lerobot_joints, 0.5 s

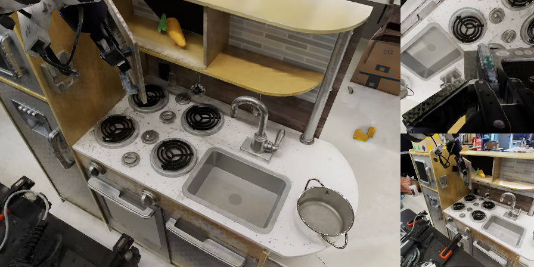R joints 38 13 -30 -127 -16 153 57, 606 61 413, 28 -18 -94, 56 83 1, 19. Camera 220 -361 832, 56 34 -76, 52 -85 0
{"j1.pos": 37.8, "j2.pos": 12.6, "j3.pos": -29.8, "j4.pos": -127.4, "j5.pos": -16.3, "j6.pos": 152.6, "j7.pos": 57.1, "grip.pos": 21}

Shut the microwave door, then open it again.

{"j1.pos": 47.5, "j2.pos": 7.8, "j3.pos": -29.6, "j4.pos": -130.8, "j5.pos": -21.9, "j6.pos": 143.6, "j7.pos": 82.1, "grip.pos": 0}
